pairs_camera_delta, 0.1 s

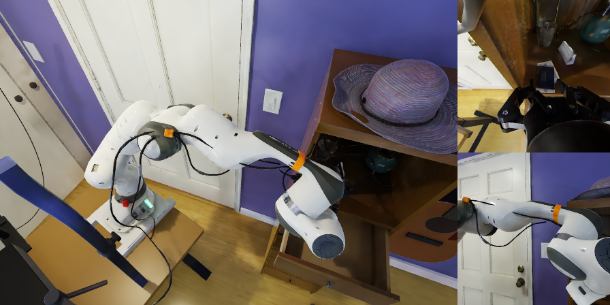R 306 147 868, 24 -20 95, 95 26 -18, 62. Camera 404, 0 -65 -76

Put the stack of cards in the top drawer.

position x=+6 y=+3 z=+4 rotation rx=+1.8 ry=+0.8 rz=-1.8
